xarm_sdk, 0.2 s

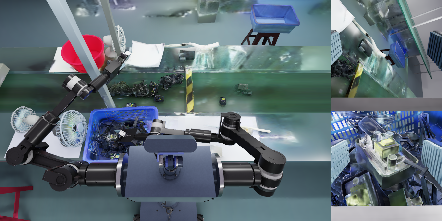R 299 354 136, 22 82 -53, 94 -32 -10, 71. L 623 234 496, 88 -35 -30, 11 -47 87, 82. Camera -140 7 1266, 49 1 -87, 0 -100 -1
right.set_servo_cartesian([299.3, 354.4, 136.2, -169.6, -57.5, 62.6])
right.set_gripper_position(718)
left.set_servo_cartesian([623.0, 233.6, 496.3, 109.1, -22.2, 60.7])
left.set_gripper_position(826)

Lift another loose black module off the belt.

right.set_servo_cartesian([302.0, 340.7, 167.1, -170.0, -57.5, 63.0])
right.set_gripper_position(747)
left.set_servo_cartesian([623.0, 233.5, 496.2, 109.0, -22.2, 60.7])
left.set_gripper_position(850)
